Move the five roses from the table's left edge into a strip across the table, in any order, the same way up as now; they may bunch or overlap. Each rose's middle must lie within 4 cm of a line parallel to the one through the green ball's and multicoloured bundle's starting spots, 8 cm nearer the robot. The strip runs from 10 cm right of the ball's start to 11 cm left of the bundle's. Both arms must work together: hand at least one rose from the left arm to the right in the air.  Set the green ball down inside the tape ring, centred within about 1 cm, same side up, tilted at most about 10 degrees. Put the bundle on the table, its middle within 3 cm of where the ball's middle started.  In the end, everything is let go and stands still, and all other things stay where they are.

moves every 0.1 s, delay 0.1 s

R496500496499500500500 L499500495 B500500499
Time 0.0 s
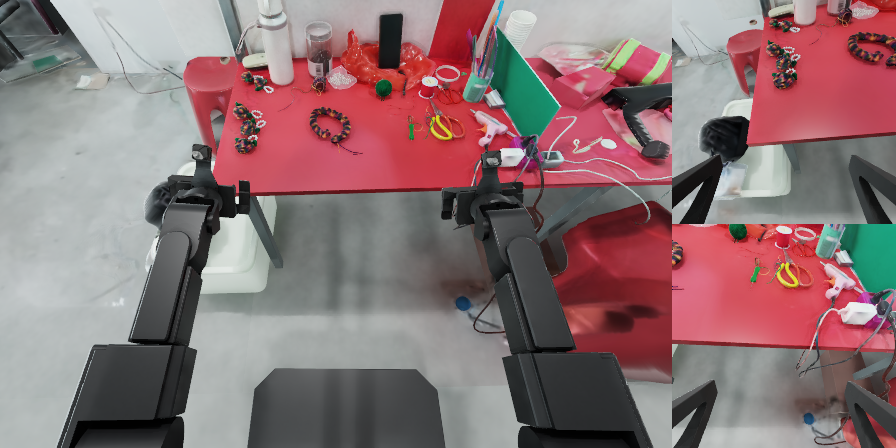C561 R571631346508555583599486500099e578607229 L437628349492551585599515501099e431606230

R495498491498500500500 L499500491498500499500
R477494474495500502500 L495498467493500498500
R460492457492500504500 L489497446490500497500
R443490445491498506500 L484493428489500498500
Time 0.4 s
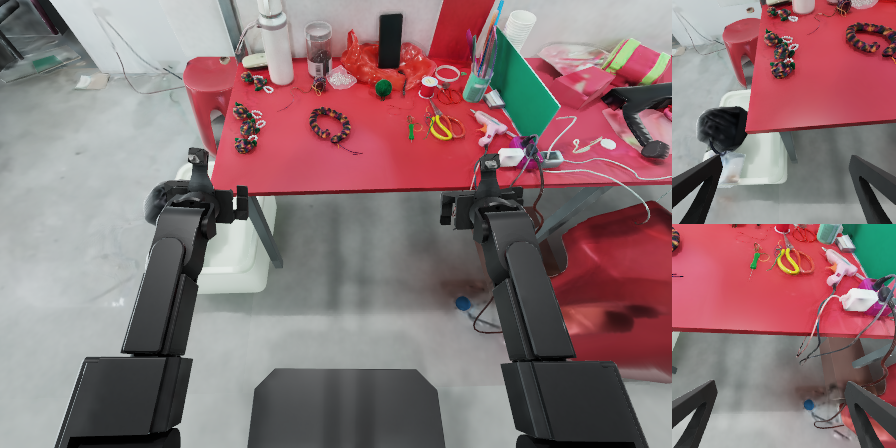C561 R565632337508564576599488500099e574608223 L437628337494559580599511500099e429605221

R442486442491499506500 L483489421488499497500
R444481443491500506500 L485485420489499496500
R443482443491500507500 L485484421489500497500
R450483450493501506500e479497471 L485486423488500497500
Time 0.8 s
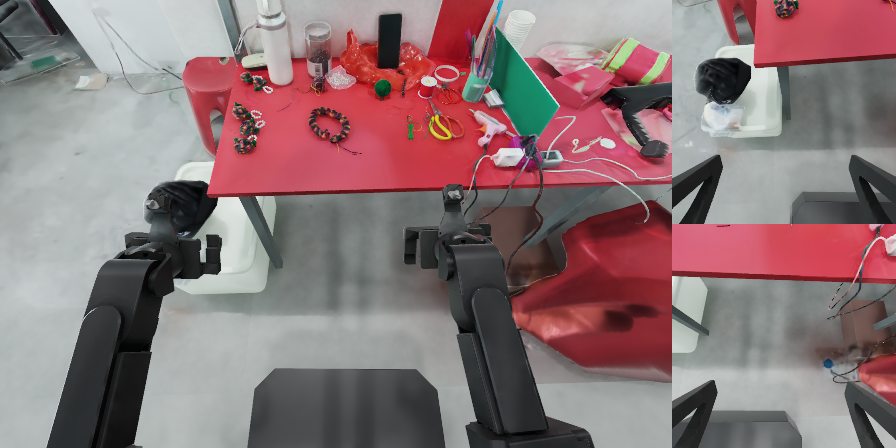C561 R543630313503578563600495501099e563609209 L431626305497575566600504499099e424599196

R458487455493501506500e488496477 L485487426488499498500
R475489475497498502500 L488489446492499499500
R491492488 L493492464495500499500
R497494497e511501503 L496495484
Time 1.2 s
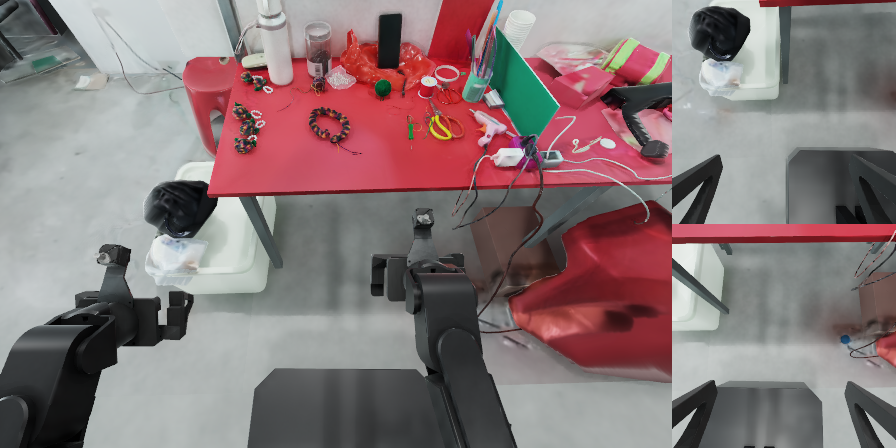C561 R532628301500582557600499501099e558608202 L427623282500583555600500501099e421590178

R498496497e516501506 L498497494
R500496500 L499499498
R503496501 L499500498
R500495502 L499500498
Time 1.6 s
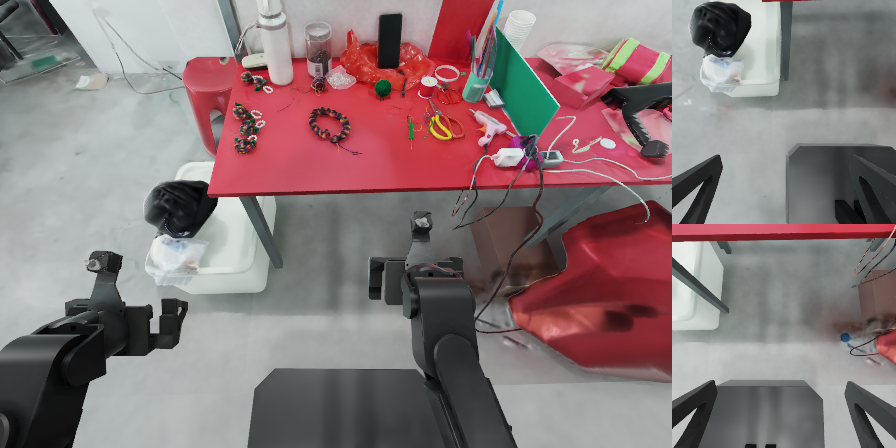C561 R531628299500583556600499500099e560608202 L426622280499584555600500501099e420589176

R500495502 L500500498
R500496502
R501497502
hold
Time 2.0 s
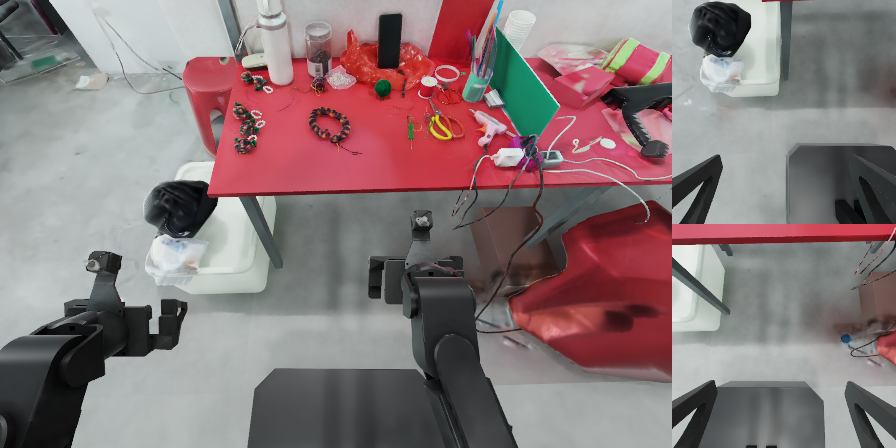C561 R531627300500582557600500500099e560608203 L426622280500584555600500500099e420589176

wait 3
B505500500
B510499500
B515499500
B518498500
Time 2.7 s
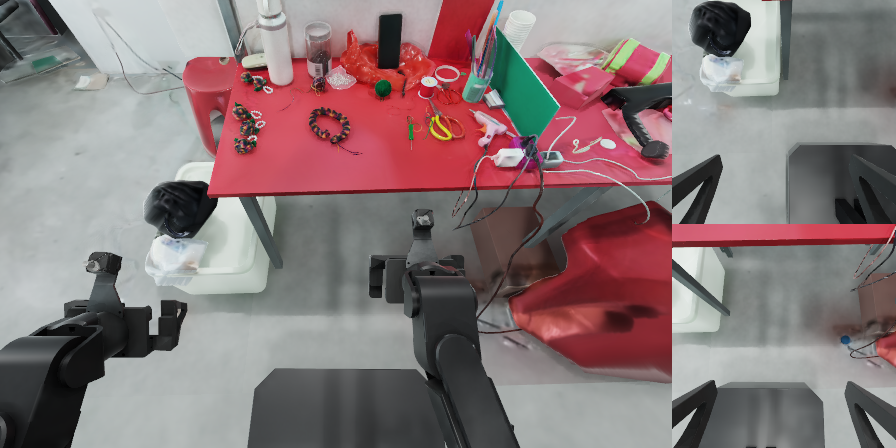C561 R531626301500582557600500500099e560608204 L426622281500584555600500500099e420588177

B520498501
B520497501
B520497501
B520497500
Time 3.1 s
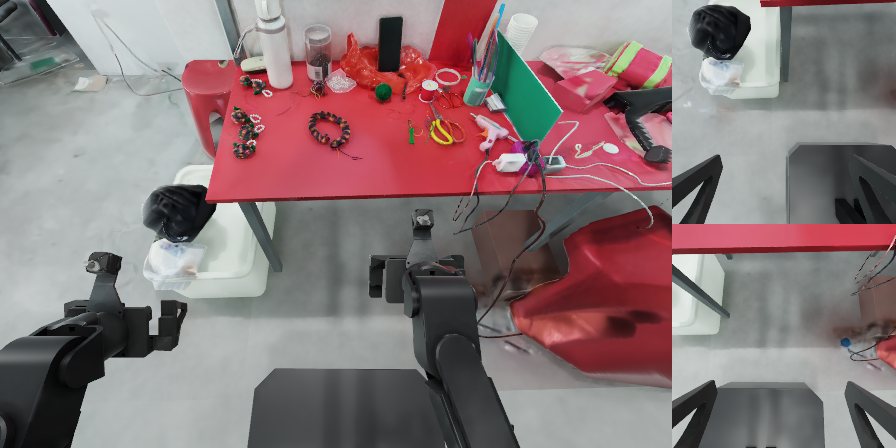C560 R531629306501582557600500499099e559610209 L426624287500584555600500499099e418591183

B520497501
B520497501
B520496501
B520496501
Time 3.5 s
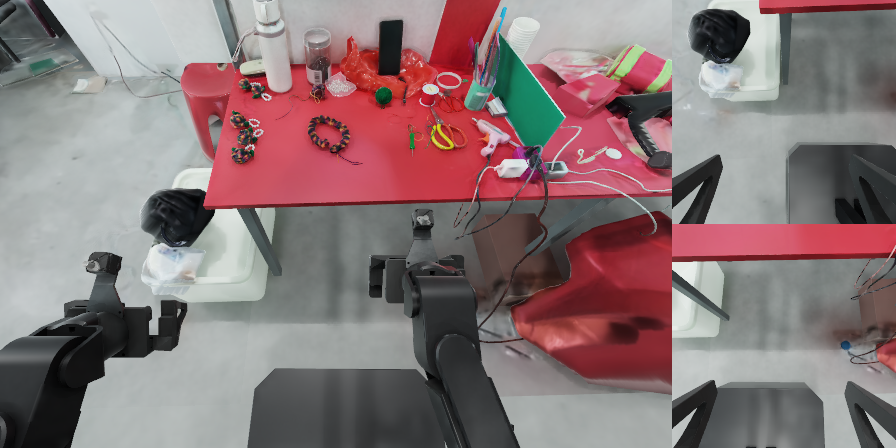C560 R531625304500582557600500500099e559607207 L425621284500584555600500500099e419587180

B520496501
B520497501
B520497501
B520497500
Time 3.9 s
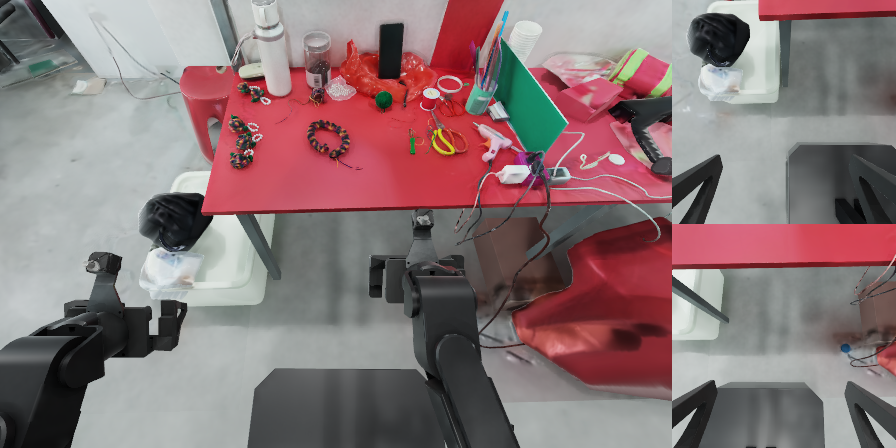C560 R533627302500582557600500501099e563608205 L428622281499584555600500501099e422589177

B520497501
B520497501
B520496501
B520496501
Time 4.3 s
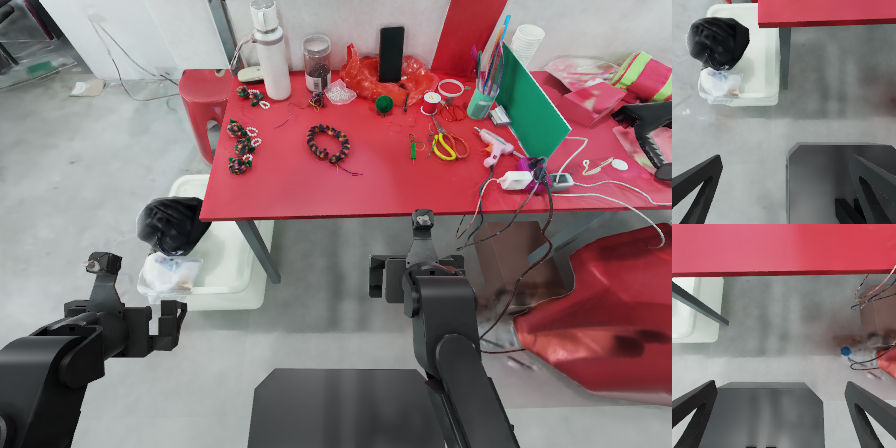C560 R531624299501582557600500499099e559605202 L426619280500584555600500499099e418586176

B520496501
B520497501
B520497501
B520497501
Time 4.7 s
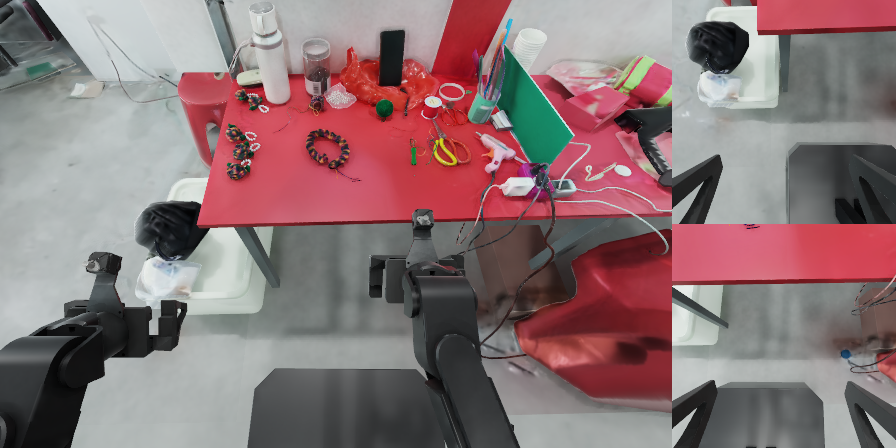C560 R530625301500582557600500500099e559606204 L425620282500584555600500500099e418587178

B520497501
B520497501
B520497501
B520496501
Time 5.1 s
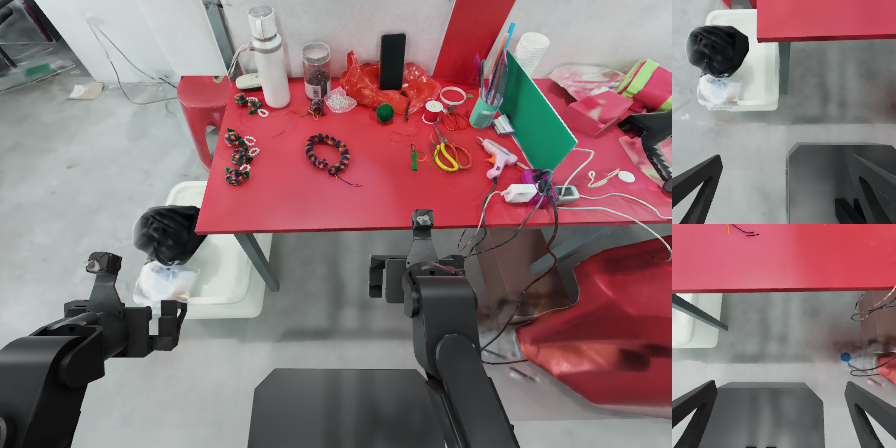C560 R528626305500582557600500500099e556608208 L423622286500584555600500500099e416588182

B520496501
B521496501
B521497501
B521497500
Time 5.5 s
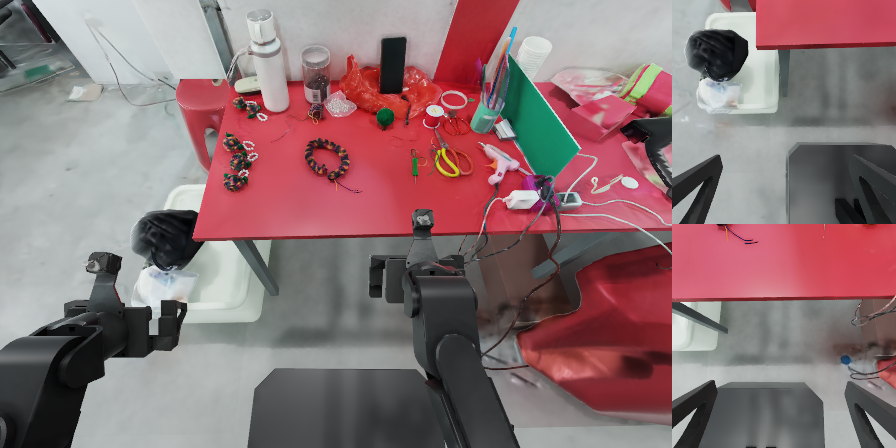C560 R527624299501582557600500499099e555606201 L422620280500584555600500499099e414586175

B520497501
B520497501
B520496501
B520496501
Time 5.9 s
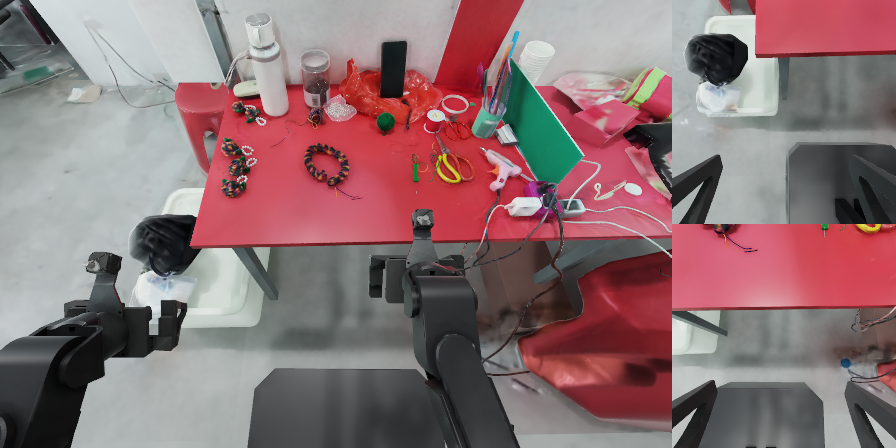C560 R529626299501582557600500499099e558607202 L424621280500584555600500499099e417588176

B520496501
B520497501
B520497501
B520497501
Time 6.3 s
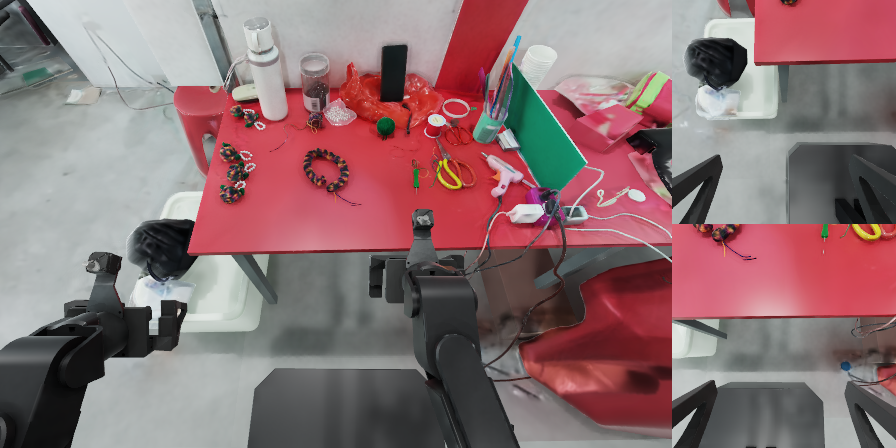C560 R531625303500582557600500500099e560606205 L426620283500584555600500500099e419587179

B520497501
B520497501
B520497501
B520497501
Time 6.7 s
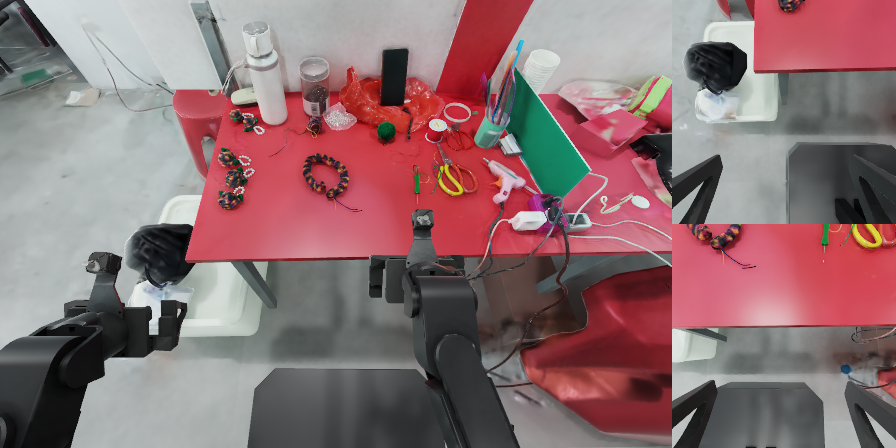C560 R531624303500582557600500500099e560605206 L426619283500584555600500500099e420586179

B520496501
B520496501
B520496501
B520497501
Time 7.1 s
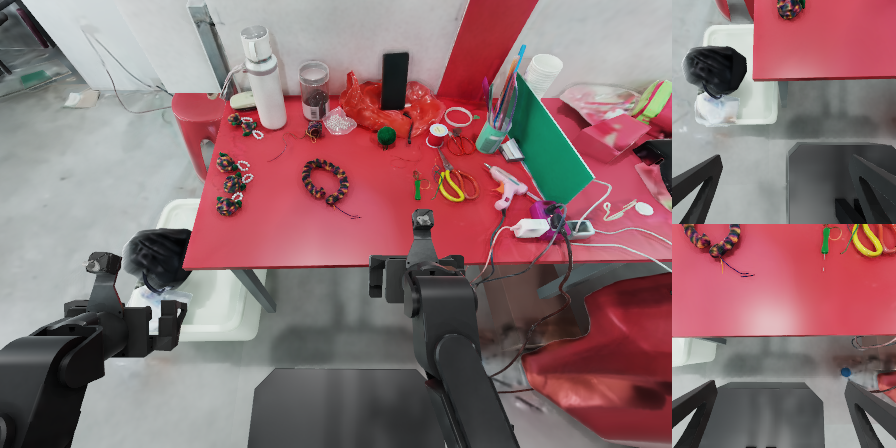C560 R527628302500582557600500500099e556610205 L422624282500584555600500500099e415590178

B520497501
B520497501
B520497501
B520496501
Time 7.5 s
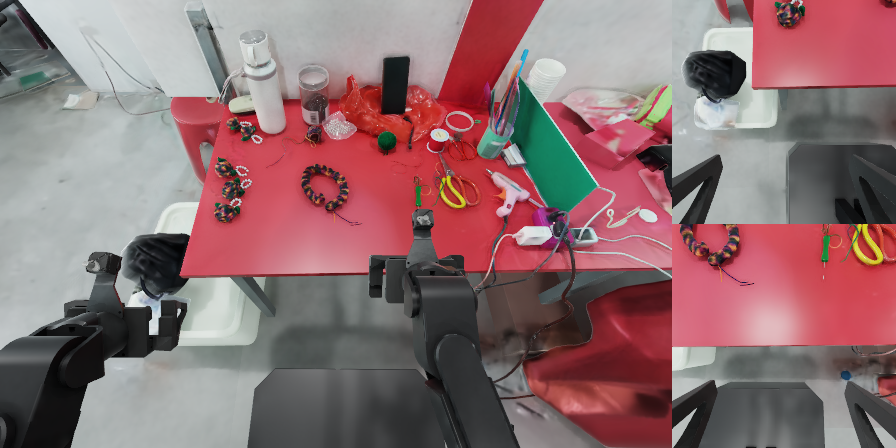C560 R528622301500582557600500501099e558604204 L423618280499584555600500501099e417584176

B520496501
B520496501
B520497501
B520497501
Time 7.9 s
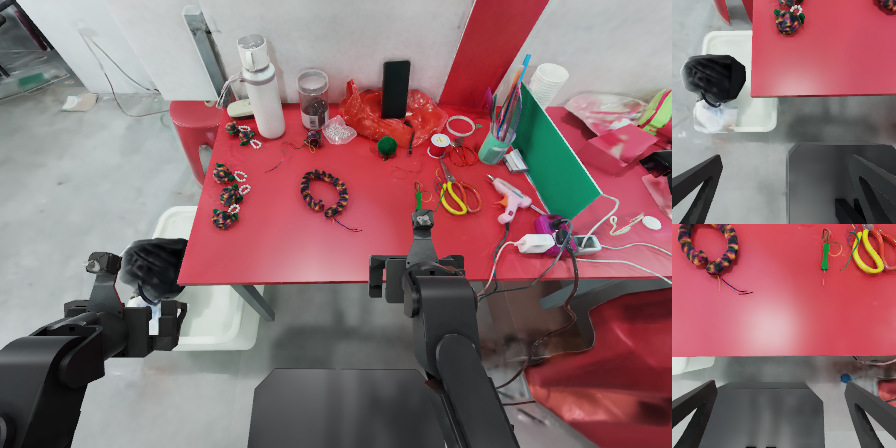C560 R529626301500582557600500499099e558607204 L424622282500584555600500499099e417588178

B520497501
B520497501
B520497501
B520497501
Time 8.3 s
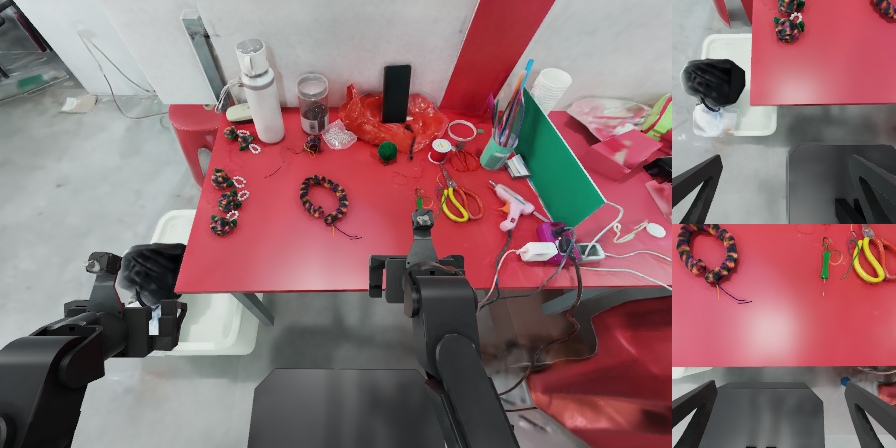C560 R531626301500582557600500500099e560607204 L426622282500584555600500500099e419588178

B520496500
B520496501
B520496501
B520497501
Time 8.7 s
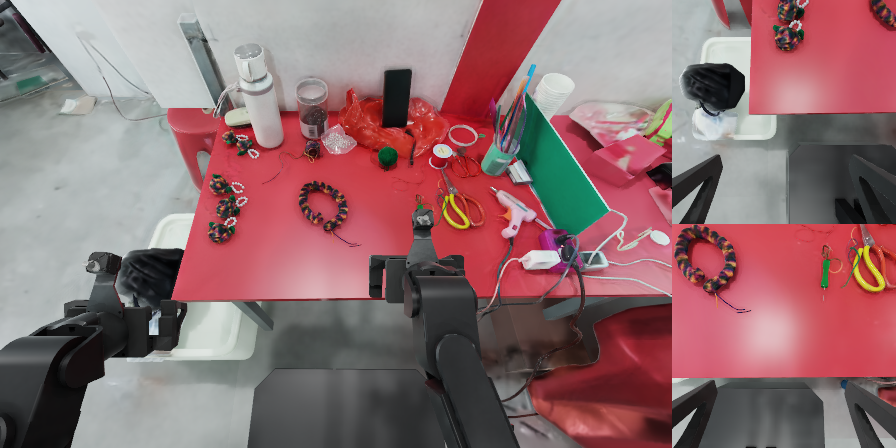C560 R532628303501582557600500499099e560609206 L427623284500584555600500499099e419590180

B520497501
B520497501
B520497501
B520496501
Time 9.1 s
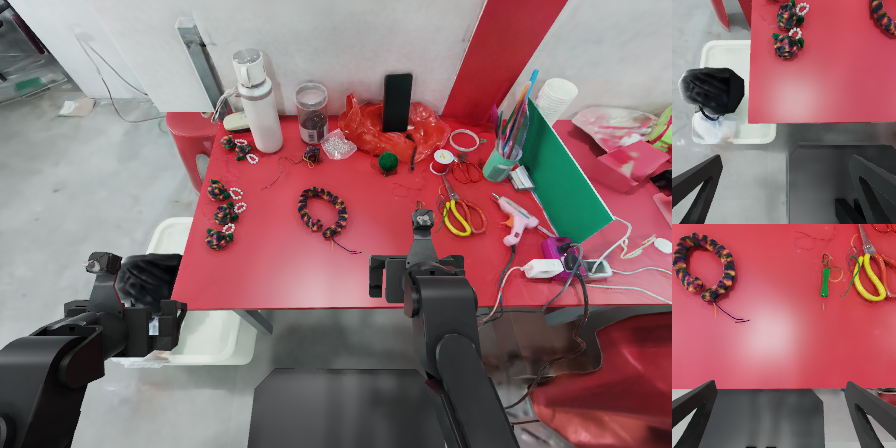C560 R530627304500582557600500500099e558609207 L424623284500584555600500500099e418589180

B520496501
B520496501
B520497501
B520497501
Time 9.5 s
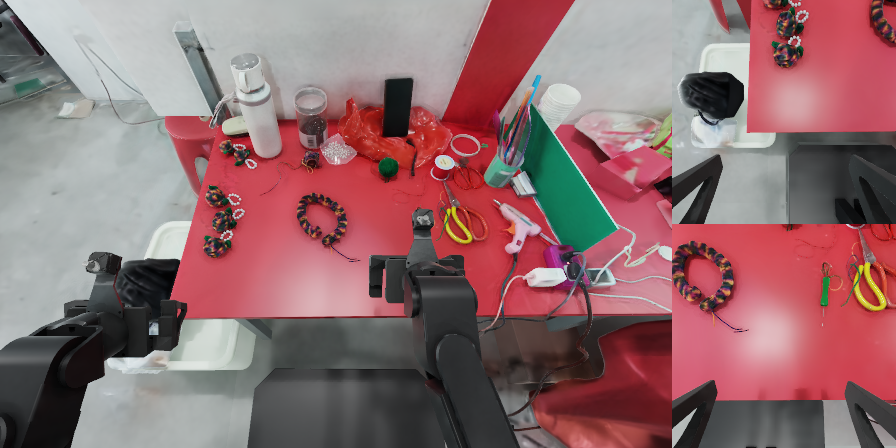C560 R530624300501582557600500499099e558605203 L425619281500584555600500499099e417586177

B520497501
B520497501
B520497501
B520497501
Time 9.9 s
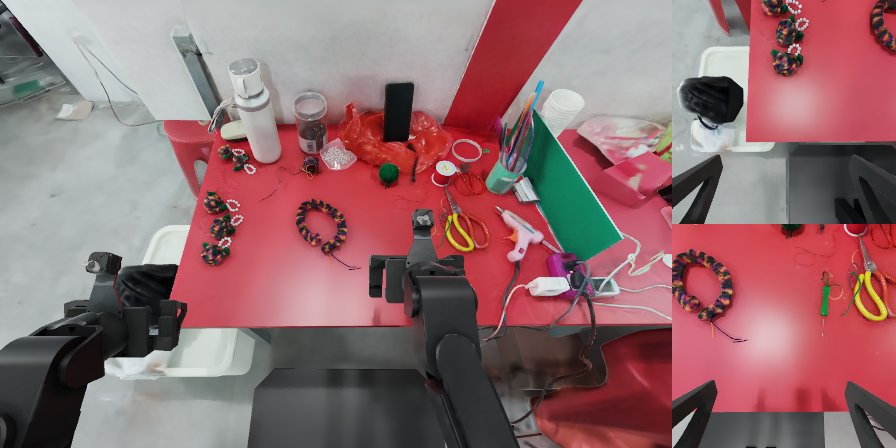C561 R528630299502582557600500497099e554611202 L423625283501584555600500497099e413592179

B520496501
B520496501
B520496501
B520497501
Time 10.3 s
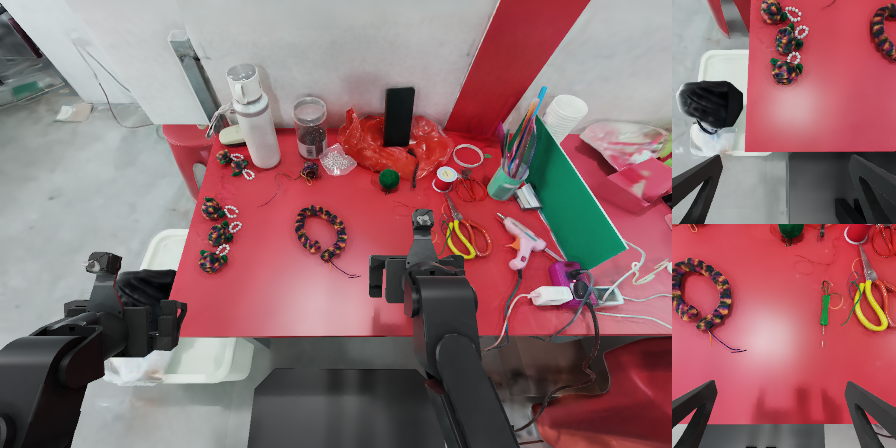C560 R528626301501582557600500499099e556608204 L423622283500584555600500499099e415588178

B520497501
B520497501
B520497501
B520496501
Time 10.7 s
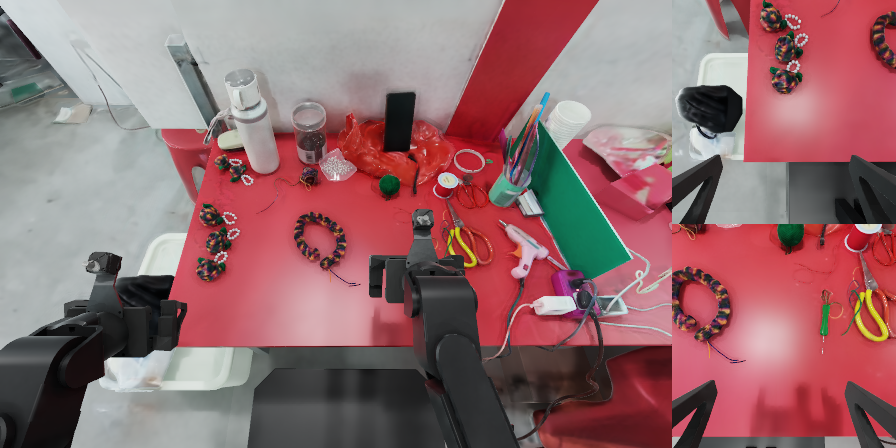C560 R530624304501582557600500499099e558606207 L425620285500584555600500499099e417586181

B520496501
B520496501
B521497500
B521497501
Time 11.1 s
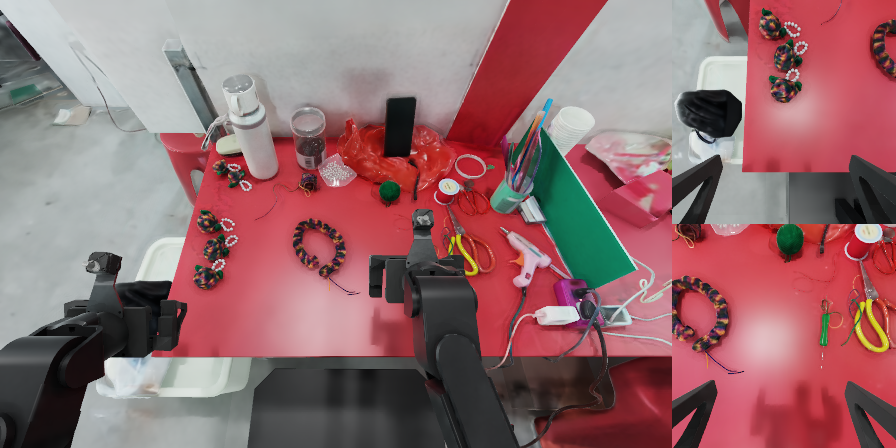C560 R530624303501582557600500498099e557605205 L425619285501584555600500498099e416586180

B521497501
B520497501
B520497501
B520497501
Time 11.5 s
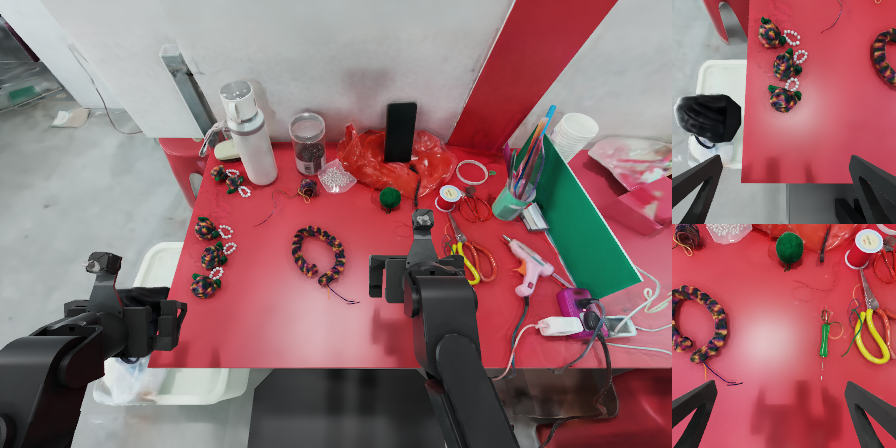C560 R529625302501582557600500499099e557607205 L424621283500584555600500499099e417587179

B520496501
B520496501
B520496501
B520497501
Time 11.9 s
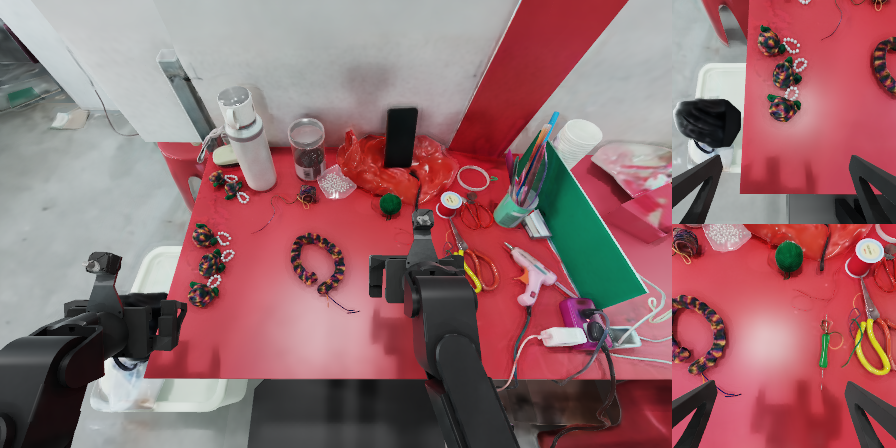C561 R529629300501582557600500499099e557610203 L423625281500584555600500499099e416591177

B520497501
B520497500
B520497501
B520496501
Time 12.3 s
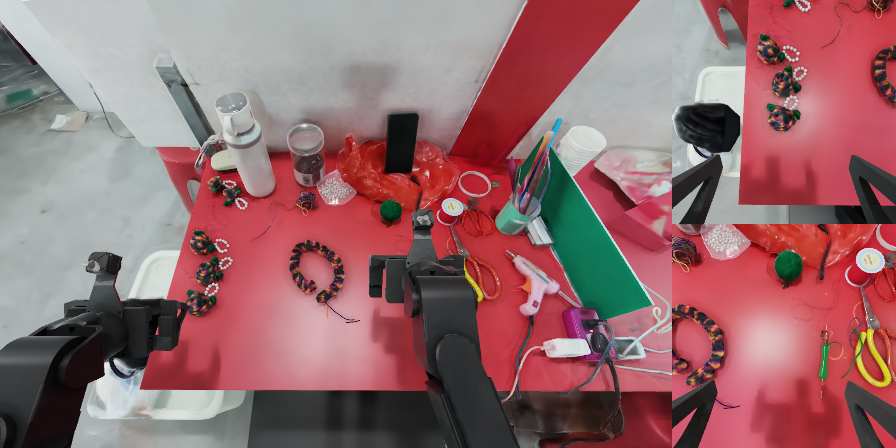C559 R528625306500582557600500500099e557607209 L423621287500584555600500500099e416587182

B520496501
B520496501
B520497501
B520497501
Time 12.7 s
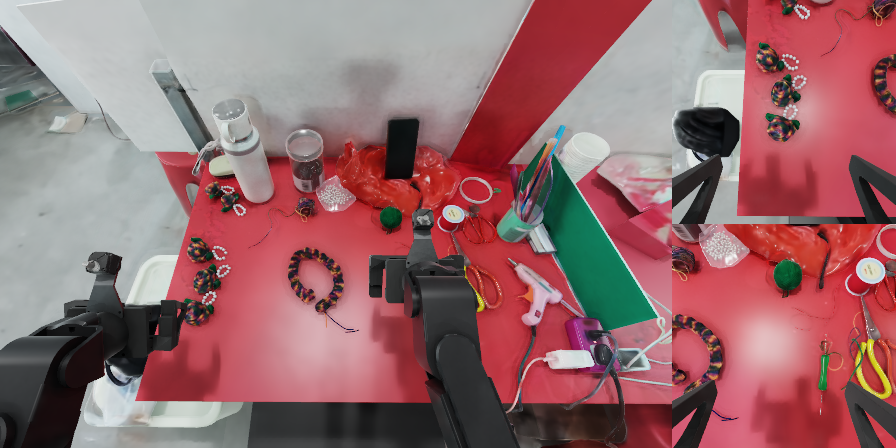C560 R535628306500582557600500500099e564609209 L430623286500584555600500500099e423589181

B520497501
B520497501
B520497501
B520497501
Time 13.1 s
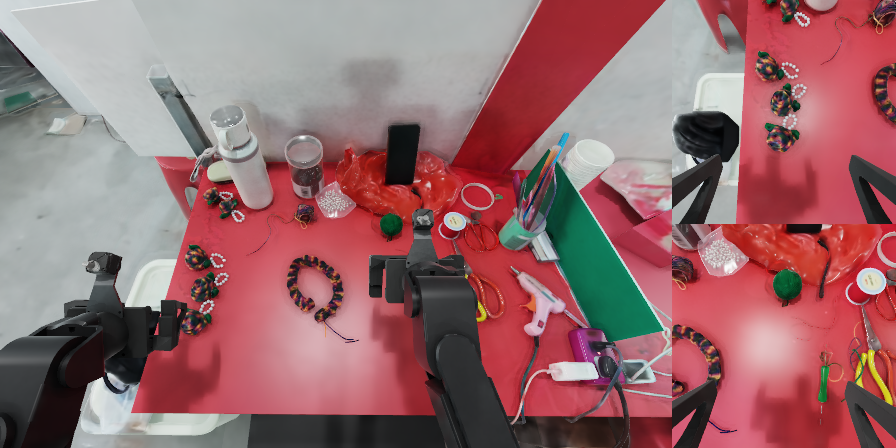C560 R531624302501582557600500499099e560605205 L426619283500584555600500499099e419586179

B520496501
B520496501
B520496501
B520497501
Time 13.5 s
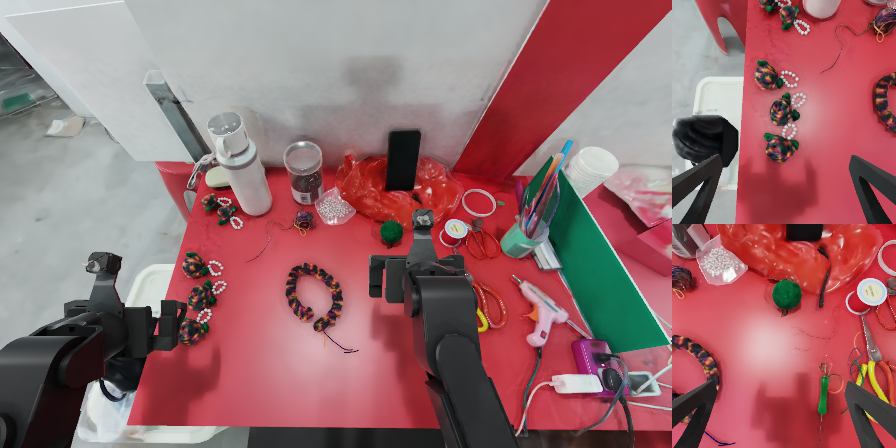C560 R530629302500582557600500501099e559611206 L425625282499584555600500501099e419591178

B520497501
B520497501
B520497501
B520496501
